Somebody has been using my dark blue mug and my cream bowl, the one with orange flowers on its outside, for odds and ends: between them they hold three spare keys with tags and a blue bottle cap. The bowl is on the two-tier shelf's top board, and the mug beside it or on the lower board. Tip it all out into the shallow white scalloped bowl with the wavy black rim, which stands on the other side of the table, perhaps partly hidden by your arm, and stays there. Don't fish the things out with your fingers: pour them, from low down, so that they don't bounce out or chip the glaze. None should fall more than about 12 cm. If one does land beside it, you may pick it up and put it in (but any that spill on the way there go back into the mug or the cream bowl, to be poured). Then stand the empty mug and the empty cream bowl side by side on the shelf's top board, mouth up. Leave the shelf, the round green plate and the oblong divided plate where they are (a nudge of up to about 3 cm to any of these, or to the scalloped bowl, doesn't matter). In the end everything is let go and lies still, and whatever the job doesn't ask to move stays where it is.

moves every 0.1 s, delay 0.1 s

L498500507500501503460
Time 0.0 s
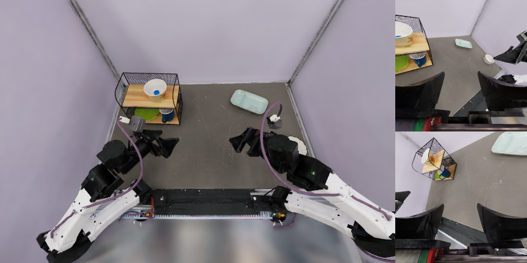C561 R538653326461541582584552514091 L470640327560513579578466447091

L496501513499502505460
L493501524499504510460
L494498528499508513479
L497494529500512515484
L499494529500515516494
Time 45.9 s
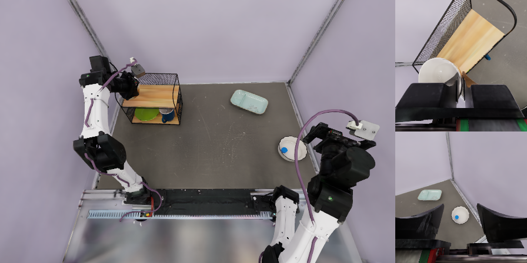C561 R610632322548510587588500452090 L426653391541569560563526427009

L505524523495498497492
L504523520496499498492
L505527517496500498492
L505528512496500498492
L506529510496501498492
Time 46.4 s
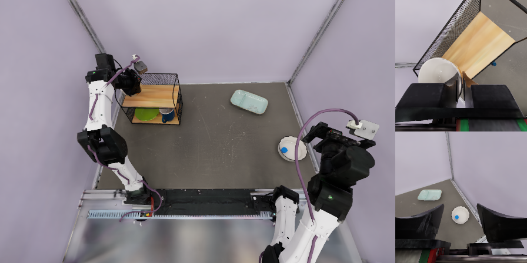C561 R610633322548510587588500452090 L426655399539568562566526430009

L506531507494501498492
L507532505494502498492
L507532504494502498492
L506535504493502498492
L506535503493502498492
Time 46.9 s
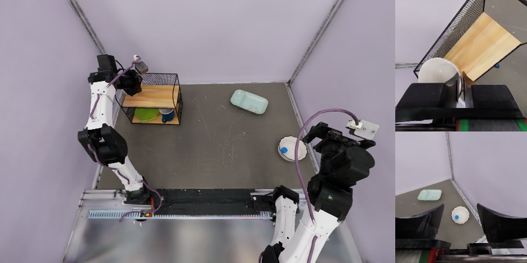C561 R610633322548510587588500452090 L426658401539567563567527430009

L506532503494502498492
L507531502494502498492
L507528501494502498492
L507525501494502498492
L507523501494502498492
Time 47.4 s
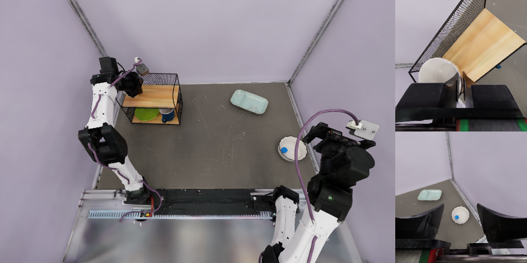C561 R610632322548510587588500452090 L426660402539568563567526431009

L507524500494502498492
L507523500494502498492
L504518499495502498492
L502509499497501498492
hold
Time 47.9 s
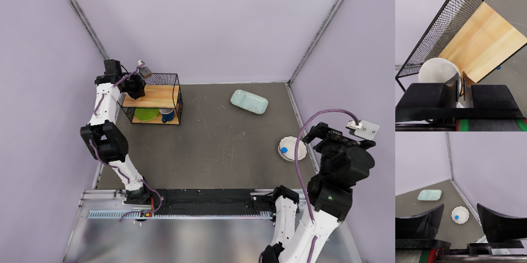C561 R610632322548510587587500451090 L427666402540570559566523429009

L501499498
L501499498
L501499498
L501499498
L501499498
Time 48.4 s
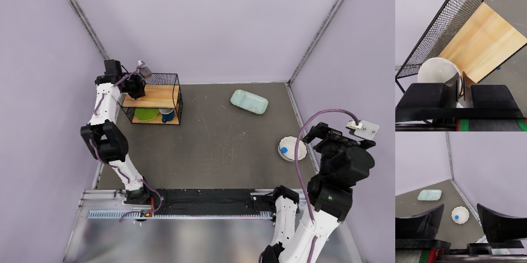C561 R610632322548510587587500452090 L428666402541570559566522428008

hold
hold
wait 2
L500499499500500500523
L500499499500500500523
L500499499500500500521
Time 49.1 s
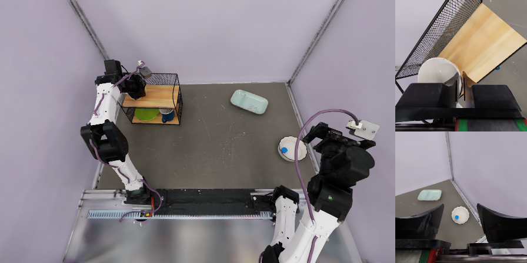C561 R610632322548510587587500452090 L428666402541570559566521428019

hold
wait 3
L500494497
L501489494498500500500
L502479491
L503473488
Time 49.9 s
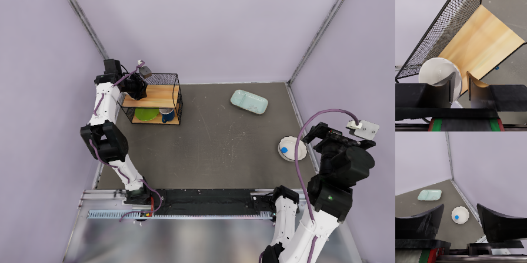C561 R610632322548510587587500452090 L428664402542569559566522428030

L503472483500497497500
L503473478502494494500
L504475472506491491500
L506476469511488489500
L505487473514486488500
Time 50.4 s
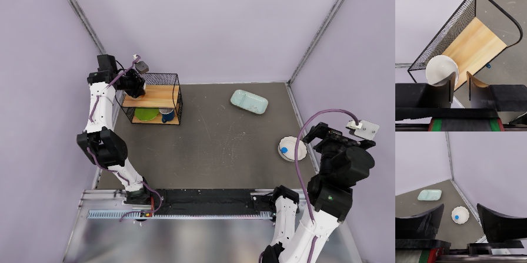C561 R610632322548510587587500452090 L430655397542567561568521430030

L504496482516485488500
L506509491516486488500
L507518497516486489500
L508523500516487490500
L508523502516487491500
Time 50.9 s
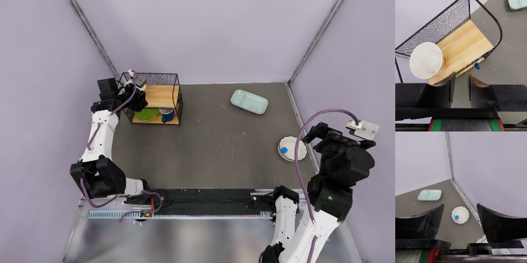C561 R610632322548510587587500452090 L434660383540553575581517444030

L509519503516488492500
L507517504515489493500
L505514503515489493500
L504513503515488493500
L504513501516488493500
